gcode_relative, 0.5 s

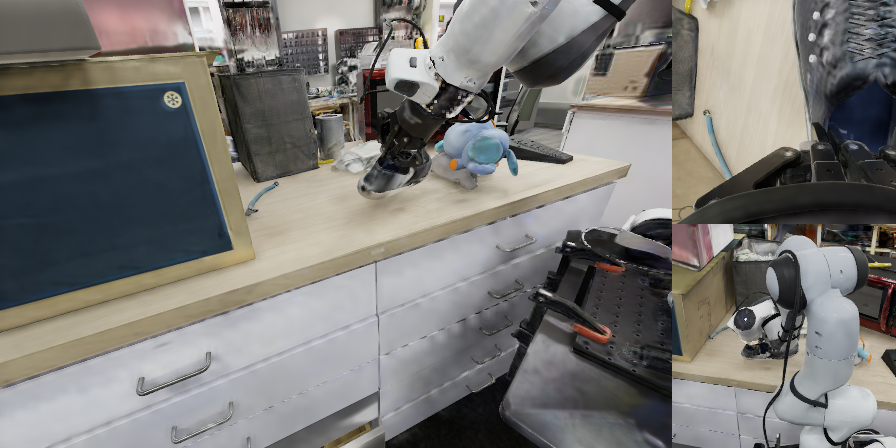R 523 121 122, 68 -14 -72, -72 0 -69, 6. Camera 192 565 283, 65 -58 -48, -70 -71 -9

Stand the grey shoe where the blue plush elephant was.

G91 G1 X4.0 Y0.2 Z3.7 A0.1 B0.9 C-1.2 S0.1
